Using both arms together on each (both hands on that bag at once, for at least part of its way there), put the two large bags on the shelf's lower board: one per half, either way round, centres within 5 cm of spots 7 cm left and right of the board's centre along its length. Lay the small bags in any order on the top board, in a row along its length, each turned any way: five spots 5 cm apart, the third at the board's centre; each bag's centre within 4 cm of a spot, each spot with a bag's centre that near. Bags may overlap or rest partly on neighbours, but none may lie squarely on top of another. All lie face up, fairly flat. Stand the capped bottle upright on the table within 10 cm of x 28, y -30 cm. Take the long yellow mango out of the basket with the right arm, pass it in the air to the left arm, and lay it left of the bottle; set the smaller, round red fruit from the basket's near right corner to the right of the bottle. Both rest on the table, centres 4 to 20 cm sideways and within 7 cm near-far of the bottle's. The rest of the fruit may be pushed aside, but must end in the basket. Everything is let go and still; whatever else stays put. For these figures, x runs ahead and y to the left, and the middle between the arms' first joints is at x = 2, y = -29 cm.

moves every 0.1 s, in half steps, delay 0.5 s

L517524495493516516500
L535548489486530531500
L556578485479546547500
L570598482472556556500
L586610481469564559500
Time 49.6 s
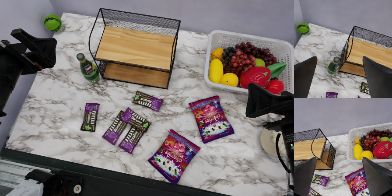C571 R565594293507507599595529491086 L429595326506514599597474498086

L590614480469568561500
L589612476471570561500
L589608474473572558500
L589602474476574556500
L589596474478576551500
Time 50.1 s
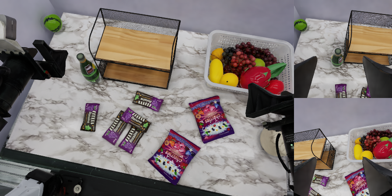C571 R565594293507507599595529491086 L435605325518526595598492484086

L591586476481580547500
L593578475482582540500
L593576475483584536500
L595580473480586533500
L592584470479588529500
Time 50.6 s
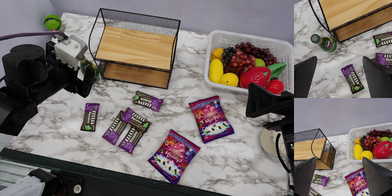C571 R565594293507507599595529491086 L451629322538556574582517445086

L591586468477590527500
L586588462476592523500
L584588461474592522500
L585584465473586518500
L588582468473580516500
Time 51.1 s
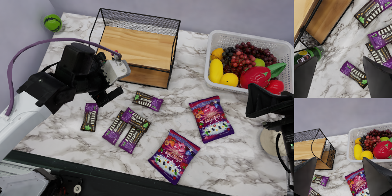C571 R565594293507507599595529491086 L467649319546578542543522412086

L581564476478566511500
L569548478481552506500
L540520476486534501500
L522496477489522498500
L509486476491512496500
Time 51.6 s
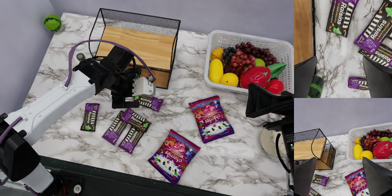C571 R565594293507507599595529491086 L483670317542590505492509401086

L510484480493510495500
L513486481493508493500
L513486481493506495500
L511486484493506495500
L510490488495504497500
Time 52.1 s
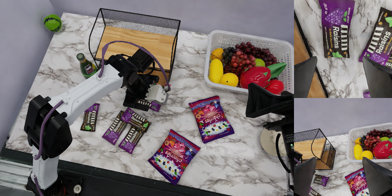C571 R565594293507507599595529491086 L492680316536593490469501405086

L504496491
L501502494
hold
hold
hold
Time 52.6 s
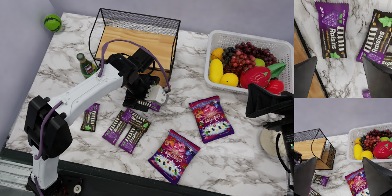C571 R565594293507507599595529491086 L493678315537592486466500406086

hold
hold
hold
hold
hold
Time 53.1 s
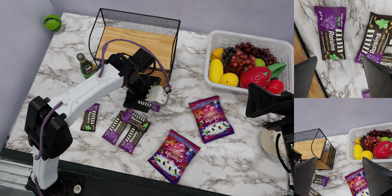C571 R565594293507507599595529491086 L493678314538591485465499406086

hold
L518516509495500487486
L540528517493500473486
L549542521492500471490
L547552523493500477500
L534550518497500484500
L524542516500500488500
L511530512502498489500
L500528508500498492500
L490534502
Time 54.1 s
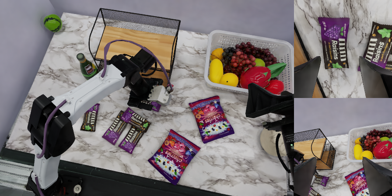C571 R565594293507507599595529491086 L498681314545587482464499407072

L485530499498498498500
L491518504
L493510505
L491510506500498498460
L491510506500498498460
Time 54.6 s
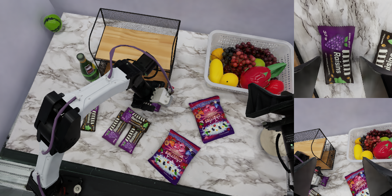C571 R565594293507507599595529491086 L501689314548586480463499407072

L491510504500498498460
L488510502498498498471
L488510502498498500471
L490510502498498502471
L490510502
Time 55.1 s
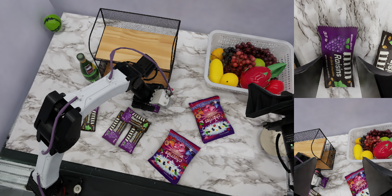C571 R565594293507507599595529491086 L501690314548585480463499407056

L490510502
L490510502
L490510502
L490510500
L490508500
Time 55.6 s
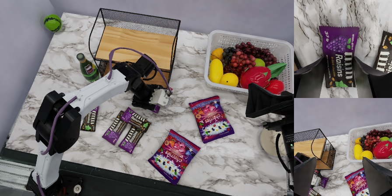C571 R565594293507507599595529491086 L501690314550584480463499407050

L490508500
L490508500
L490508500
L492508500
L492508502
L492508502
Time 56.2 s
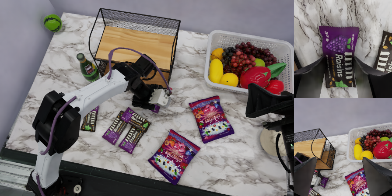C571 R565594293507507599595529491086 L501690314550584480463500407050

L494508501
L494508501
L494508501
L494506501
L494506501
L494506501
L496506501
L496506501
L496506501
L496506501
L496506501
L496506501
L496506501
L496506501
L496506501
L496480489496494503490
L495456476495490503490
L506422478495476497490
L516390478496462489490
L521366484494442481490
L533344493496426470490
L544322506502416459490
L560300523512410447490
L567288531517408442490
L570286533519406439490
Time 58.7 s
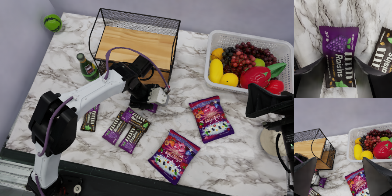C571 R565594293507507599595529491086 L496690313548586482475494403050

L567292531519406439490
L562298526519406441490
L560298523519408441490
L557294519521408441490
L563292510523416440490
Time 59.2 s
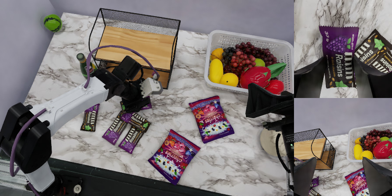C571 R565594293507507599595529491086 L489680311551586504529488405050

L566292503523422440490
L579296529523436442490
L591294555523448442490
L599308590524466448490
L598350605520482457490
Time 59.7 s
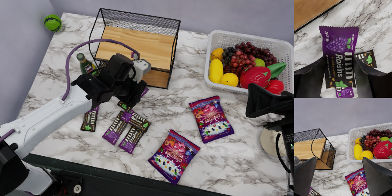C571 R565594293507507599595529491086 L486666316544581539579487440050

L591388608516496466490
L582400614515500471490
L582392616522504467490
L582386616528504464490
L571390582530508466490
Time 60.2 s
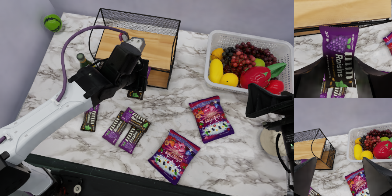C571 R565594293507507599595529491086 L493650327534573559594478472050

L567394550528510468490
L559408519525512473490
L557422509522514475490
L556420507522514475490
L556418507522514475490
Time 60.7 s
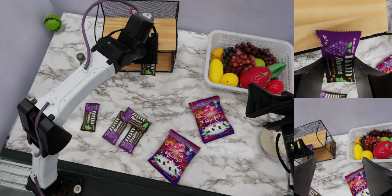C571 R565594293507507599595529491086 L501652351532573561595475480050

L554416506522512475517
L554414504522512475517
L552412504522512475515
L557398499524514475500
L559386499525514473500
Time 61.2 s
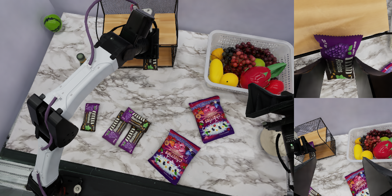C571 R565594293507507599595529491086 L502654355533572562594474480050

L551388502526512475500
L544394504524508477500
L531404504523506481500
L516428501516502487500
L502464500507500495500
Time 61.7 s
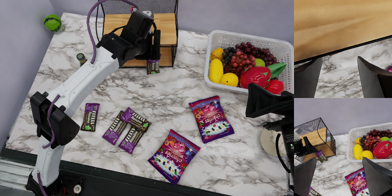C571 R565594293507507599595529491086 L501657356533573560594474481066

L498504498
L497532496493500507500
L495542495491500508500
L495540495491500508500
L495540495491500508500
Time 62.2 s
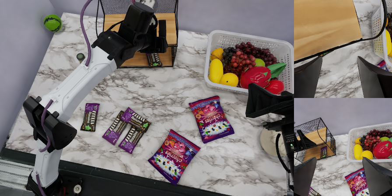C571 R565594293507507599595529491086 L508642357544560567590465473066

L495540495491500508500
L497538496491500508500
L497534496493500505500
L498530498493500505500
L500518500
L500506500
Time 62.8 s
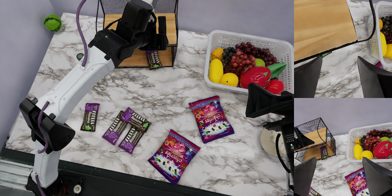C571 R565594293507507599595529491086 L508639357544558568589465472066

L500496502
L502486502
L503484504
L503484504
L503484504
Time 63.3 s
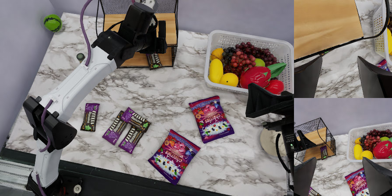C571 R565594293507507599595529491086 L507645357542563566591467473066

L502486502
L500490502
L500494500
L500494500
L497468496504498497500
L494438491505498495500
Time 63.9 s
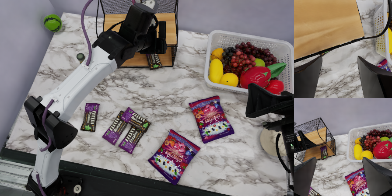C571 R565594293507507599595529491086 L507644357542563566591467473066

L482424463507496495500
L471422434507496495500
L454440381504500497500
L446438350505504495500
L450444332513522493519
L460452330517538493519
L465494364520560498514
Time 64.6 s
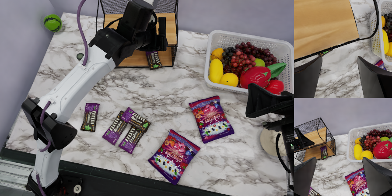C571 R565594293507507599595529491086 L507640355543561566590466473066

L467534396519576504500
L471566434518586511500
L474582452517592515500
L471580465519594515500
L470574463521598512500
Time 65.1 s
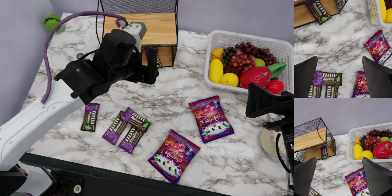C571 R565594293507507599595529491086 L496634324549562561587469461085

L471578459518600511500
L469588455515600513500
L463604448508600519500
L460610441504600522500
L460602443504598520500
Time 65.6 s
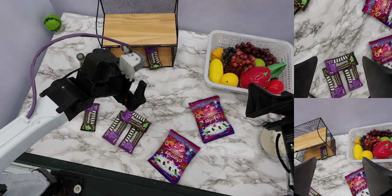C571 R565594293507507599595529491086 L490645311568564536560480423085

L462584451505596513500
L467568458504588509500
L469564459502582508500
L474556460495566507500
L478548462491554506500
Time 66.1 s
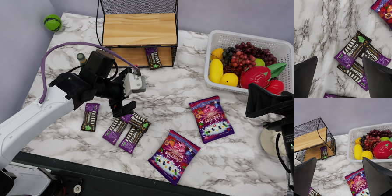C571 R565594293507507599595529491086 L485660306571570503510494401085

L483530465489534504500
L486514468488520502500
L486506470488508500500
L487504476486504501500
L487504476486500501500
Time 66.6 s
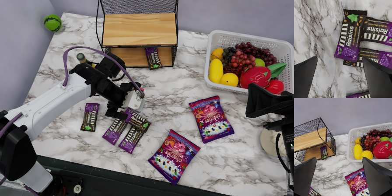C571 R565594293507507599595529491086 L482673303559577476462500407085

L487504476486500501500
L491504477486500501500
L494502481488500500500
L495504485490498502500
L496504493494498501500
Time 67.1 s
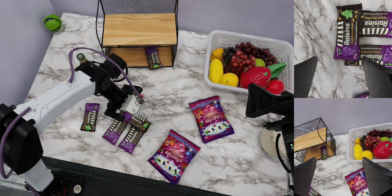C571 R565594293507507599595529491086 L481676303555578471452501412085

L497506496
L498506498
L498506500
L498506500
L498504500
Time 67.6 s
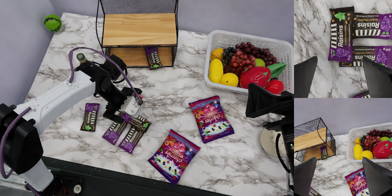C571 R565594293507507599595529491086 L481675300555577466451497413085

hold
hold
hold
hold
hold
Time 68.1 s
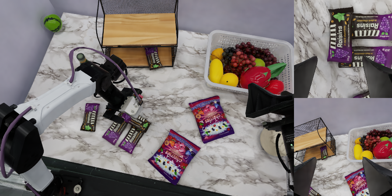C571 R565594293507507599595529491086 L481676299555576465451496413085

L518514500504502497500
L538530498505506497500
L551544490505510497500
L560554482505514497500
L549554478504512497500
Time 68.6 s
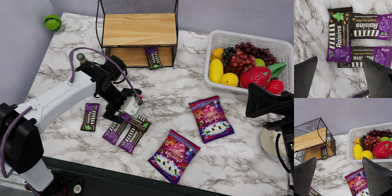C571 R565594293507507599595529491086 L480676299554576465451495413085

L534550485504510497500
L518540496504504497500
L508532500504504497500
L501528496
L495526493502502500500
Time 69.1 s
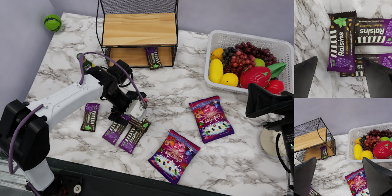C571 R565594293507507599595529491086 L485683297554576464449495414085

L492522491
L490522492501504506500
L490520490500504508500
L488520490500504508500
L488520490500504508460
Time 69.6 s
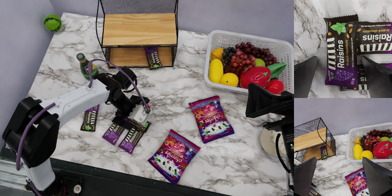C571 R565594293507507599595529491086 L487689296554575463447496415085

L488520490500504508460
L488520490500502510460
L484518491498500511468
L484518491498500511469
L484518491498500511469
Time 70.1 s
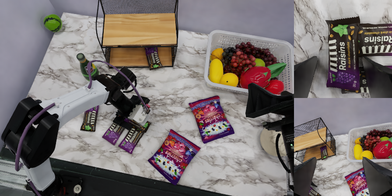C571 R565594293507507599595529491086 L488690296556574463447498415079

L484518491498500511469
L484518491498500511490
L484518491498500511490
L481502485496500513490
L478486482493500516490
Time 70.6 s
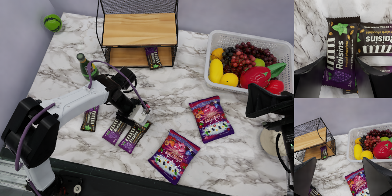C571 R565594293507507599595529491086 L488690297557574464447499415052

L482470483493500514490
L485452485494500513490
L495440495500500508490
L509428506506500501490
L517432513509502496490
L519438515511502494490
L518444511511502494490
L518450511511502492490
L518450511511502492490
L519450513513502491490
